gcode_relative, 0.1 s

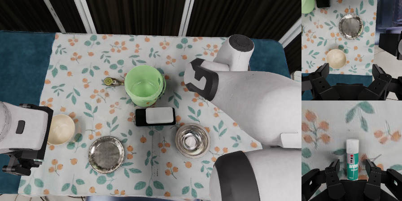R 624 -248 24, 0 0 -100, -96 28 0, 52. L 333 251 318, 2 -1 -100, -100 0 -2, 85. Camera 257 -8 834, 36 0 -93, 4 -100 1

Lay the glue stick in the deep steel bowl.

T1 G91 G1 X-0.4 Y-0.1 Z-0.2 A0.0 B0.0 C0.0 S51.5
